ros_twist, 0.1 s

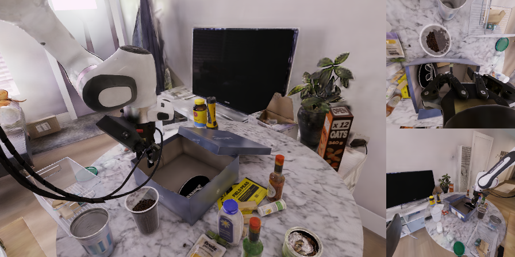R 463 66 182, 0 18 -98, -2 98 18, 49. Camera 160 -420 578, 66 59 -47, 64 -77 -7

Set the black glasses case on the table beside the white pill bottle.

twist: {linear: {x: 0.080, y: -0.097, z: 0.001}, angular: {x: 0.07, y: 0.03, z: -0.01}}
gripper: {position: 0.043}
